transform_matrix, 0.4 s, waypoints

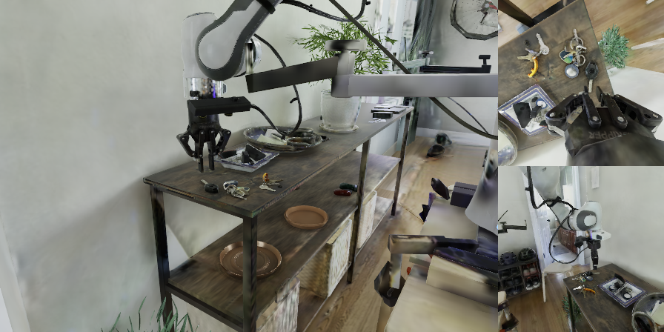R 616 169 52, -1 0 -100, 44 90 -1, 25. Camera 68 758 322, 55 -77 -32, -82 -58 0
matrix: -0.899 0.439 -0.006 0.616 0.439 0.899 -0.003 0.169 0.004 -0.006 -1.000 0.052; gripper: 0.025

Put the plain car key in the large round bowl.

matrix: -0.898 0.439 0.000 0.623 0.439 0.898 -0.001 0.170 -0.001 -0.001 -1.000 0.014; gripper: 0.024
